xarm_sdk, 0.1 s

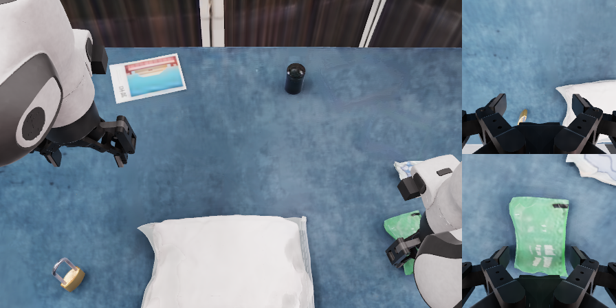R 325 -330 12, 0 0 -100, 28 -96 0, 78. L 429 184 183, 0 1 -100, -5 -100 -1, 85. Camera 81 -6 817, 48 -2 -88, -4 -100 0
right.set_servo_cartesian([324.6, -329.8, 12.2, -179.9, 0.1, 16.1])
right.set_gripper_position(781)
left.set_servo_cartesian([429.2, 184.0, 182.8, -179.6, 0.0, -2.6])
left.set_gripper_position(847)

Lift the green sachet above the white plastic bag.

right.set_servo_cartesian([324.7, -329.2, 12.6, -179.8, 0.2, 15.9])
right.set_gripper_position(780)
left.set_servo_cartesian([429.2, 183.9, 182.8, -179.6, 0.0, -2.6])
left.set_gripper_position(845)
